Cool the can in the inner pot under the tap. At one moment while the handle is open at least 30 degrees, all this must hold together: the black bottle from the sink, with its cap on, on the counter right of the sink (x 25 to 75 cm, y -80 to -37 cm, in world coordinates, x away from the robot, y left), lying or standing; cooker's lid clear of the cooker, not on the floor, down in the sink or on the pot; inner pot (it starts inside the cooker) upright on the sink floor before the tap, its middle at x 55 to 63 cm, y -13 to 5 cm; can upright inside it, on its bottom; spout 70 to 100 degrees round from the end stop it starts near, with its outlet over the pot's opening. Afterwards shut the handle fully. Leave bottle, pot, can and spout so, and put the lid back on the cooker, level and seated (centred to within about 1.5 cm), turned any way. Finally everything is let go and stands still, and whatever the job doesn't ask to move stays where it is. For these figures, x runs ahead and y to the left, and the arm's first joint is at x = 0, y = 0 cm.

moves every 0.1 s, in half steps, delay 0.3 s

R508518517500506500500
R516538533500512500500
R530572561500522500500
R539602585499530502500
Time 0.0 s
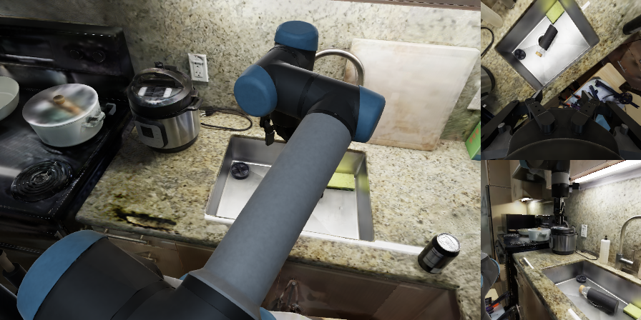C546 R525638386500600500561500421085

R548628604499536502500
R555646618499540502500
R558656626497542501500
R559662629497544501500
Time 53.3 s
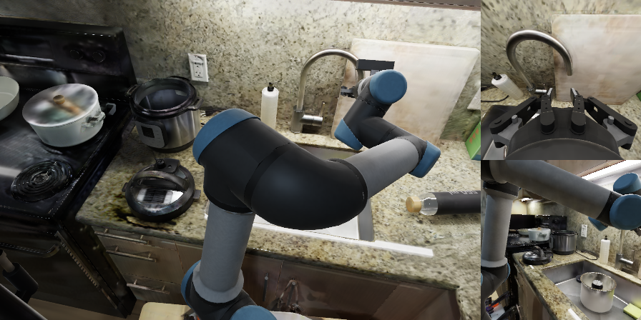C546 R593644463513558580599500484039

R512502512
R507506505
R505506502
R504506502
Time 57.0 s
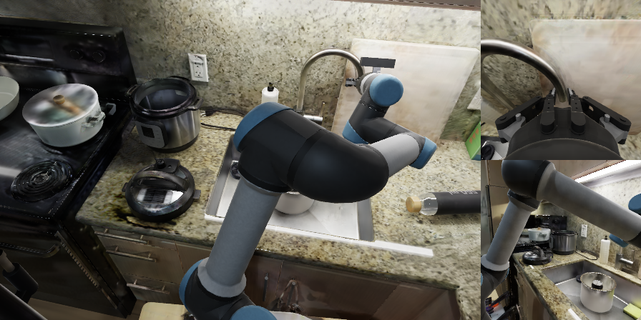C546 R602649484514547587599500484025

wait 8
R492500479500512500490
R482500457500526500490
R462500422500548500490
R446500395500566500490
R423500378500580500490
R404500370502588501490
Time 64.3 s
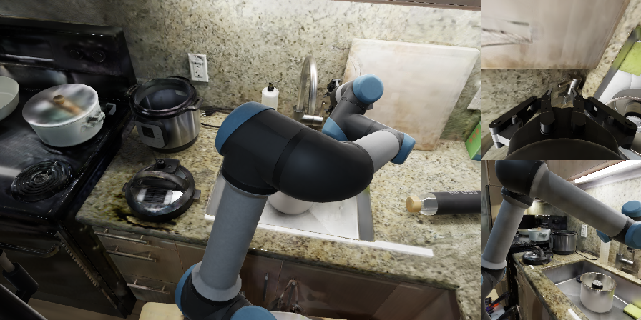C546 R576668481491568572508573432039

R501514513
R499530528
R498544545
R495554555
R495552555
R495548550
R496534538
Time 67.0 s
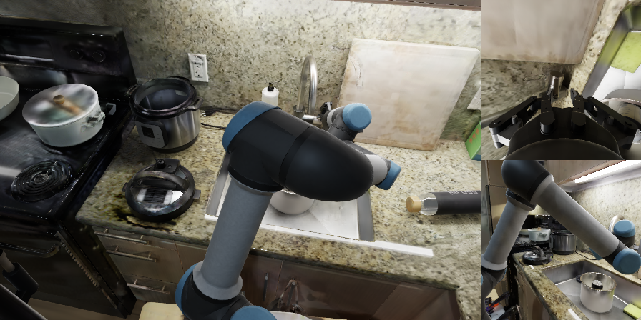C546 R573687476491568572508573432039

R500498504
R498498504
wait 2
R497502501
R496502500
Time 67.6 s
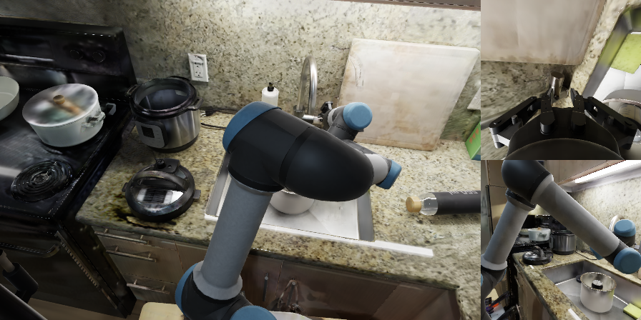C546 R573687476491568572508573432039

R496502500
R498486519
R499470537
R504454556
R507442569
R510444572
R512448573
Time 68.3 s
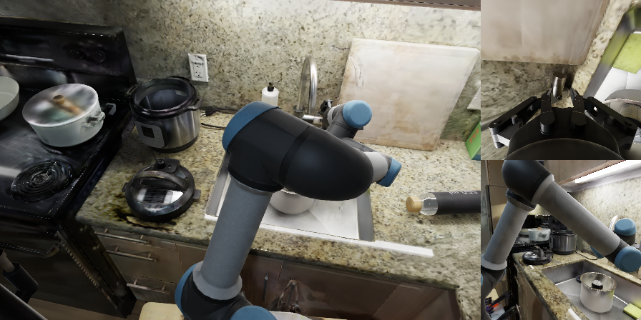C546 R573686478491568572508573432039

R510460561
R508470552
R506482536
R503488523
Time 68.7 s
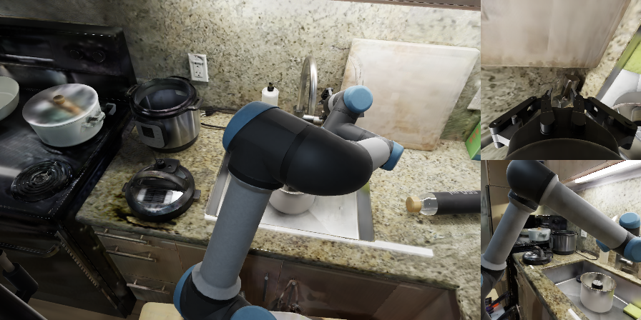C546 R574679486491568572508573432039

R501492513
R499494508
R498494505
R498494504
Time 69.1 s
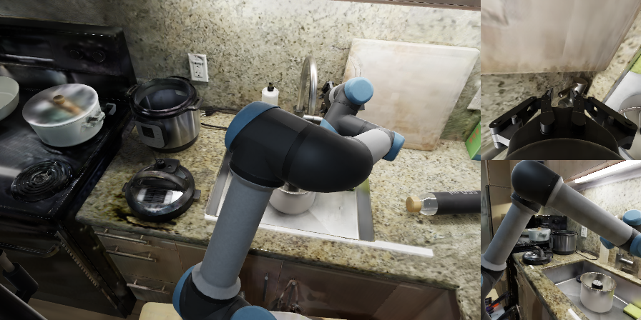C546 R575677491491569572508573432039

R498494504
R498494504
R498494504
R498494504
R498494504
R498494504
R498494504
R498494504
R501480483
R504466460
R514450419
R523440383
R535442347
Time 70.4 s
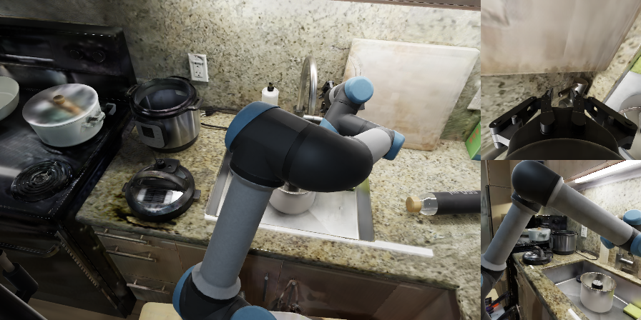C546 R575676491491569572508573432039

R544448321
R537456302504492495540
R527462291508484492540
R497468289515468485540
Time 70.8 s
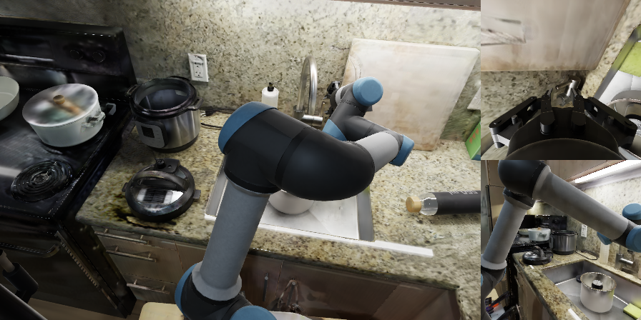C546 R578670479490568572508573432039

R471472288522454479540
R436476299530438472531
R408480306535426465517
R381486329541416461506
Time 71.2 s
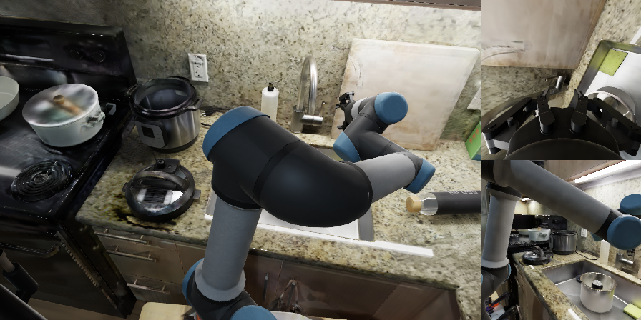C546 R581666459488567573513574434054

R363492345545412458505
R343498371545408457500
R324504389548404456500
R305508412549400454500
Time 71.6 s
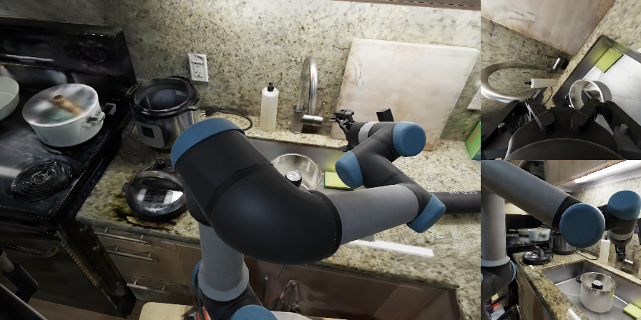C546 R572663433474560576541578453085

R289514429551398453500
R276518443551394453500
R267520454551394453500
R265522462551394455500
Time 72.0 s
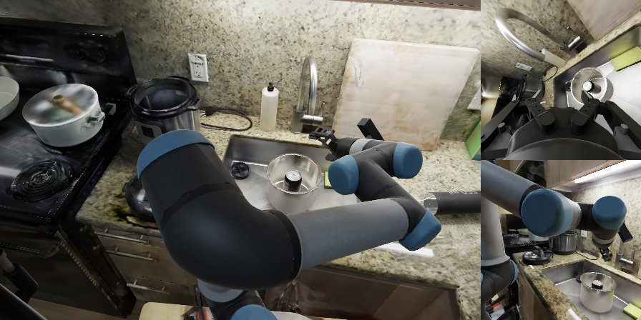C546 R557663421459554573563575480085

R272524467548398456500
R276530473545402457500
R279534476545404458500
R281538482542408460500
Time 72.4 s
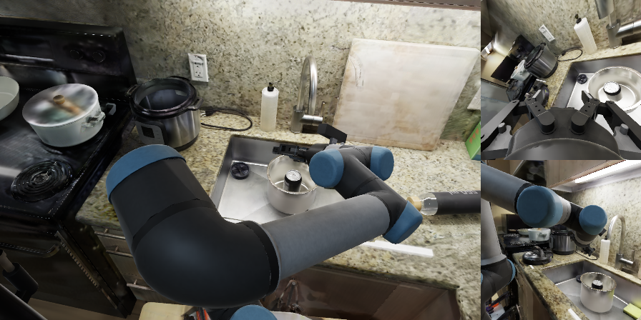C546 R527665415437550559575559530085

R282542484542410460500
R284548490541414461500
R286552495539416462500
R293554498538420464500
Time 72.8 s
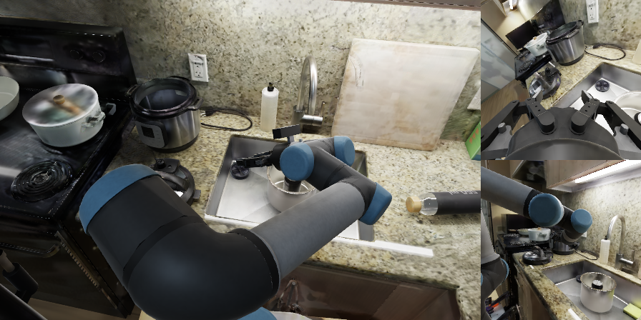C546 R501669413426553541564537568085

R300554501534426467500
R331548502530438472500
R359540501523448477500
R403528501516464483500
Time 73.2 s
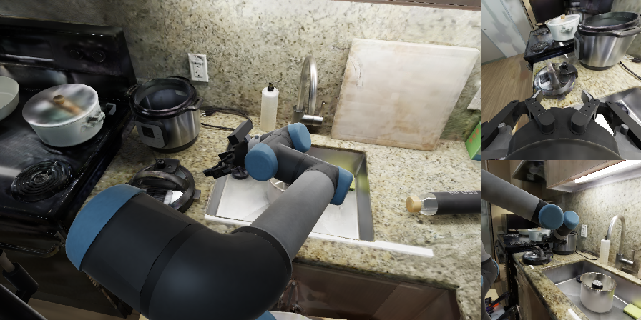C546 R475674412424560523540515591085

R441516500511478490500
R469508501507488494500
R487504501503494497500
R495502502
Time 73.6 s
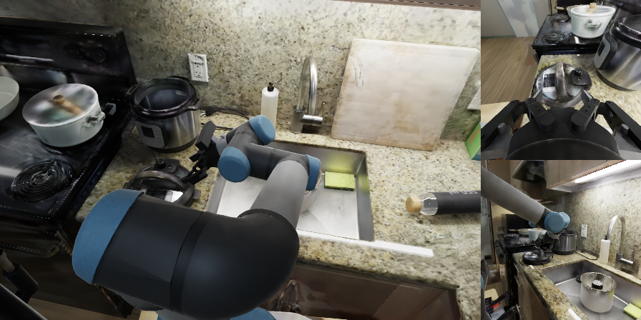C546 R458679412426565513520503598085

hold
hold
hold
hold
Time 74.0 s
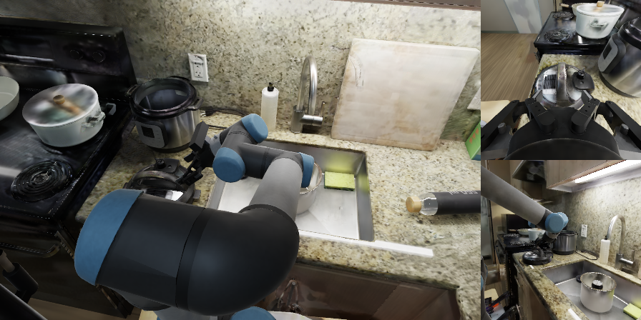C546 R454680412426567511515501599085

hold
R477504503500500500469
R451510507500500500469
R416520511500500500469
R389530514
R389540514499500502484
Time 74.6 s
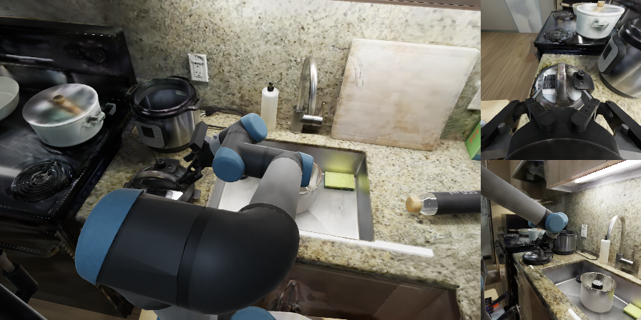C546 R454681413427567511515500599084

R394546512
R415548508
R432548505
R453538501
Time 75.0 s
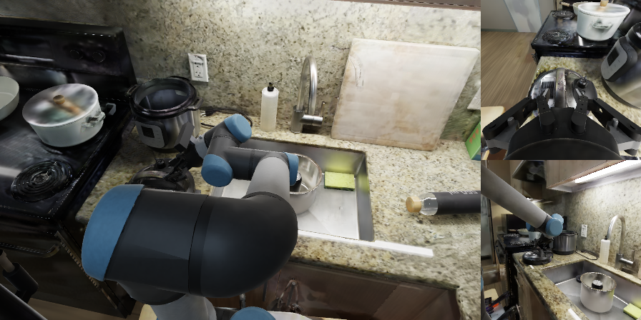C546 R443683415427567511515499599054

R470528498
R484518497
R491510496
R495508496498500499460
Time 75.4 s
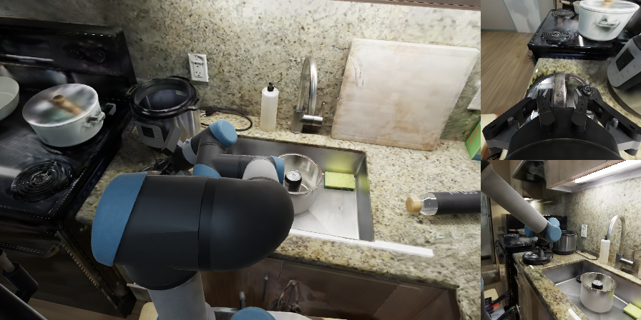C546 R434688416426567511515499599054

R498506495498500499460
R498504495498500499460
R500504496
R501502498498500499461
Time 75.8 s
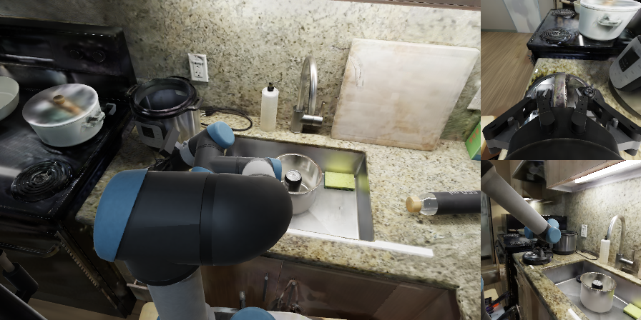C546 R433690417426567511515499599054

R501500498500500500475
R501500498500500500479
R501500498500500500479
R501472498500500500479
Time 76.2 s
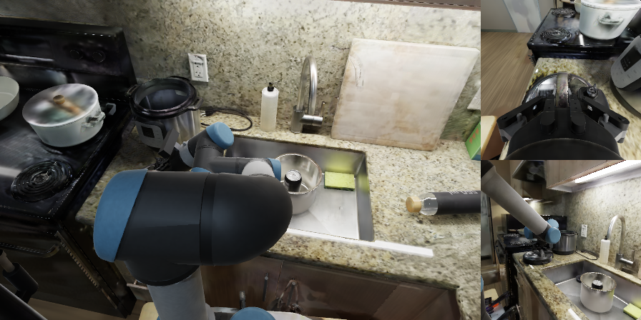C546 R433690416427567511515500599021

R500442500
R500390500
R501344503
R500306504
R500280504
R498266504
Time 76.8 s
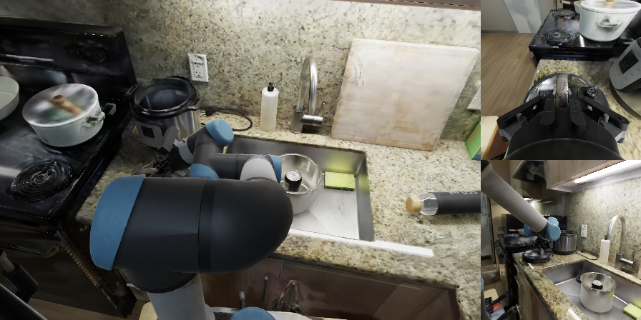C546 R433685416427567510515501599021

R499258502
R496276540
R495298576
R492352628507500499490
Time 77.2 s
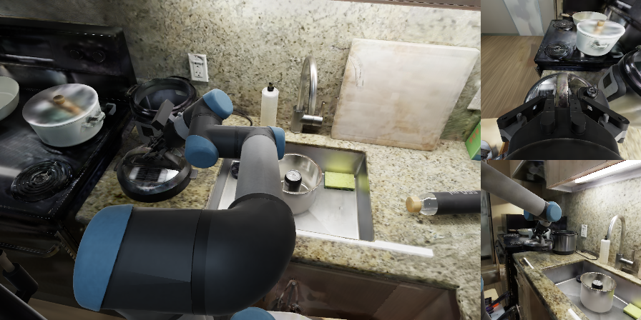C546 R433665416427567510515501599021

R488400670507500499490
R488440700510500498490
R487466717510500498490
R487480726510500498490
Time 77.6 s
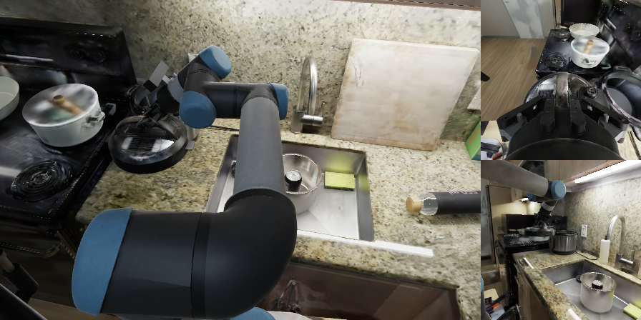C546 R432639424427567510515501599021

R486488730510500498490
R487490726510500498490
R487492722510500498490
R488492689509500500490
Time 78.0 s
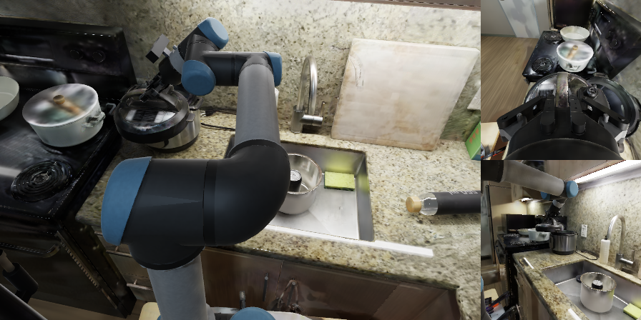C546 R430635449428568512515498599021

R491492660507500499490
R494492609
R496490568
R497488536
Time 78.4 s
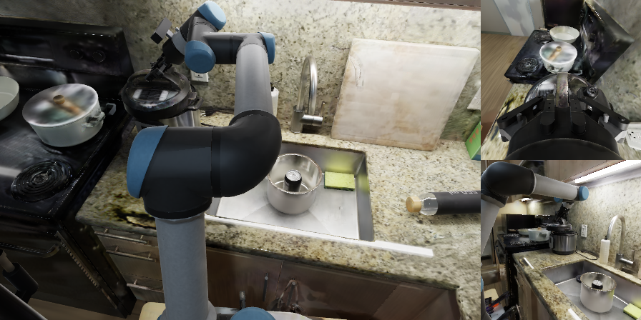C546 R429635475428568514515495599021

R499488517
R499488508
R500488504
R499488502
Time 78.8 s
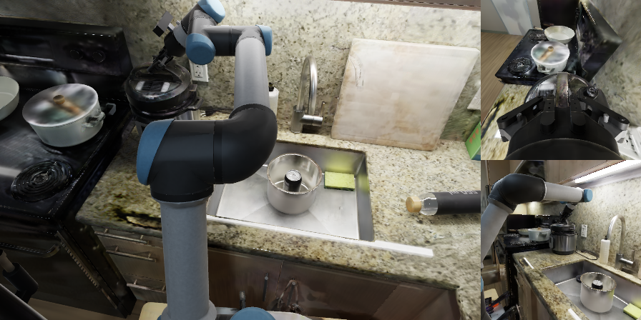C546 R428635485429568515515494599021

R500490500
R500494500
hold
hold
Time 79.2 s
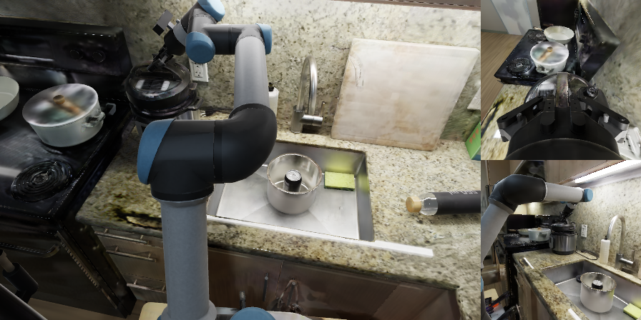C546 R428635486429568515515493599021

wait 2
R501516498
R501534498
R501542498
R501544498
R501538498
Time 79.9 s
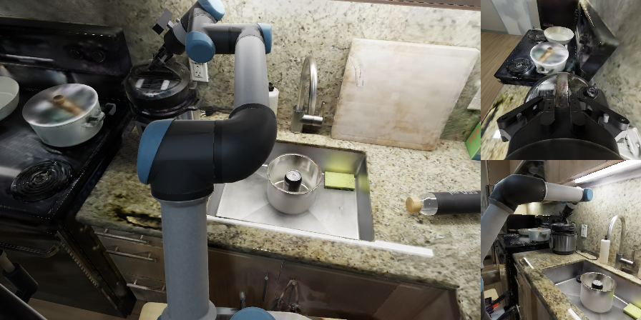C546 R428634486428568515515493599021

R500534500
R500522500
R500516500
R501512498
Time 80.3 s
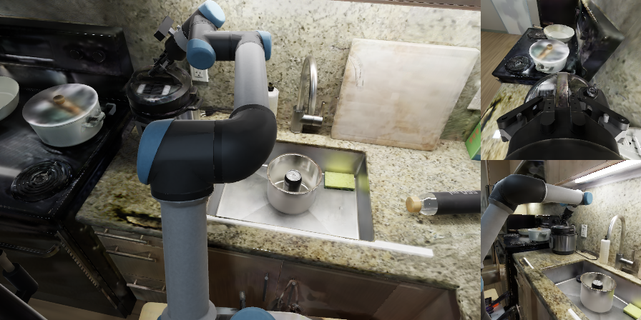C546 R428639486428568515515493599021

R503510499
R503508499
R503508499
R503508499
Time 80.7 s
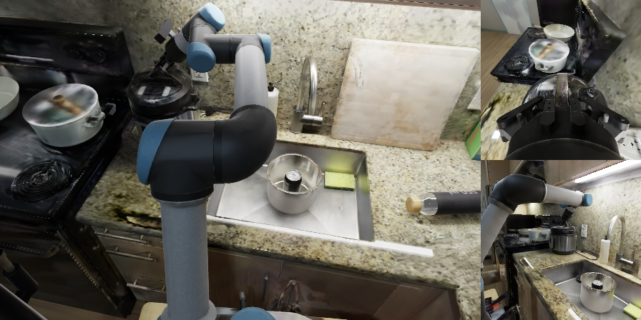C546 R428641486428568516515493599021

R503508499
R502508501
R500508500
R500506500
R500506500
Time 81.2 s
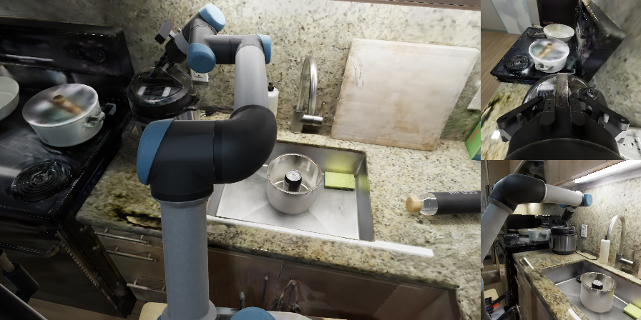C546 R428641486428568516515492599021

R500506500
R500506500
R500506500
R500506500500500500533
R500506500500500500533
R500506500498500499533
R500506500498500499533
R500504500498500499523
R500504500498500499509
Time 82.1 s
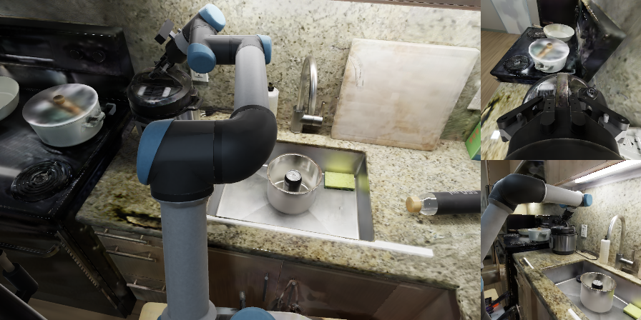C546 R428641486428568516515492599026

hold
hold
hold
hold
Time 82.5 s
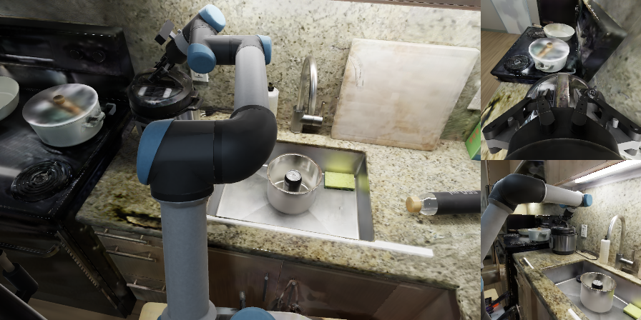C546 R428642486428568516515493599053

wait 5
R514484498
R528470495
R552452490499500502531
R576436486499500502531
R600440485494500504531
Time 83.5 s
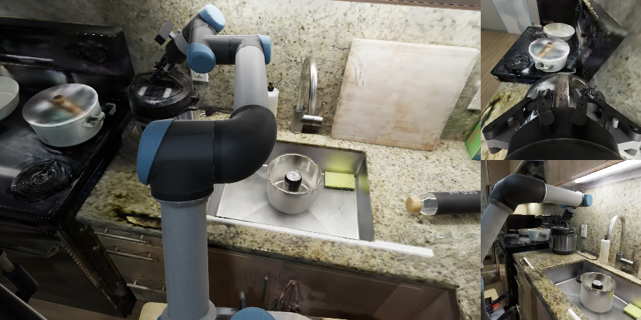C546 R428642486429568515514493599053

R620448485491502505531
R615460487489502504516
R605470490489502504500
R576480492492502503500
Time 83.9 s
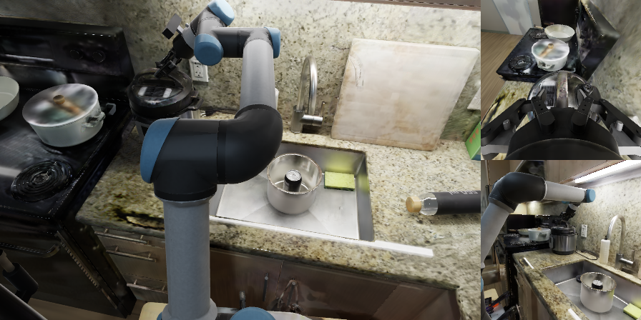C546 R434637485428568514514494599068

R549484493
R528490497
R516492498
R511492500
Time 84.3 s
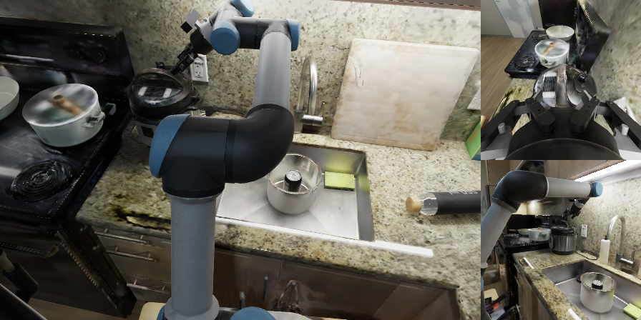C546 R448633484427567511515499599085

R507494499
R506494501
R504496500
R503496499
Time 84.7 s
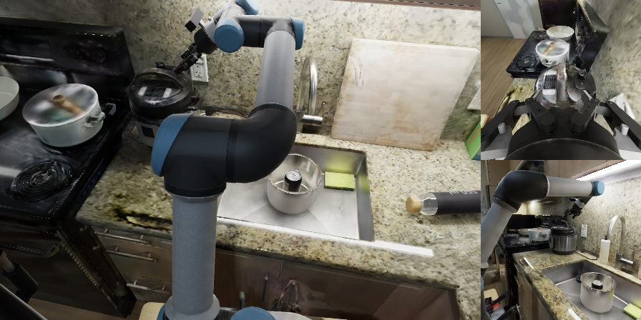C546 R450633483427567511515500599085

hold
hold
hold
hold
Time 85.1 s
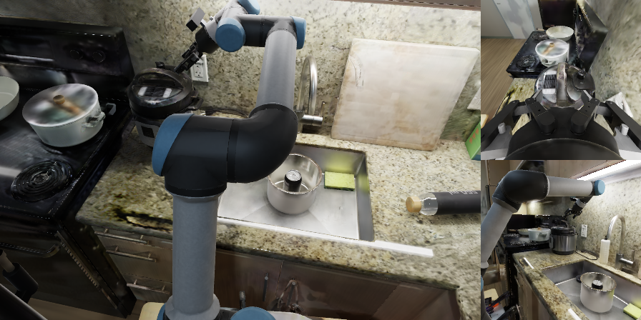C546 R451632483427567511515500599085

hold
hold
hold
hold
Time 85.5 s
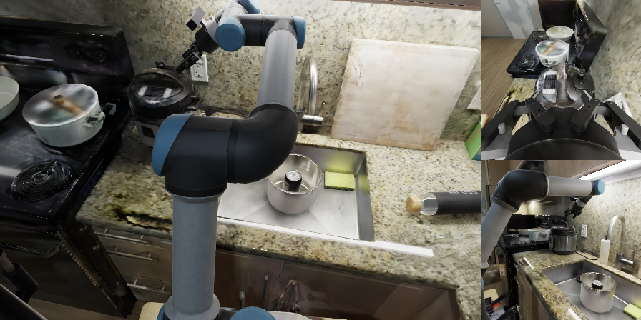C546 R451632483427567511515500599085

hold
hold
hold
hold
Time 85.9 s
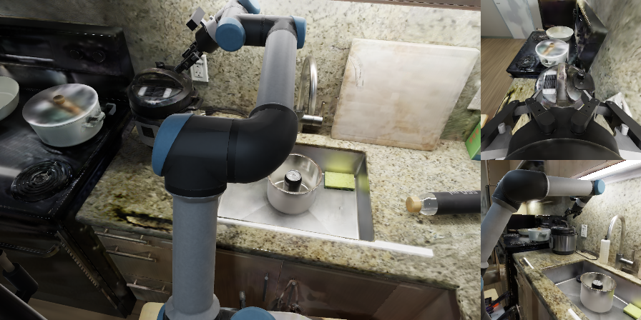C546 R451632483427567511515500599085

hold
hold
hold
hold
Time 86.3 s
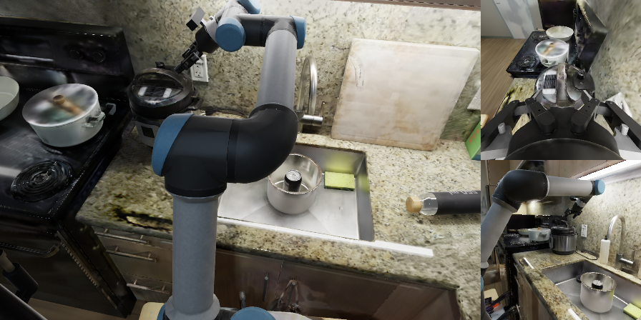C546 R451632483427567511515500599085

done
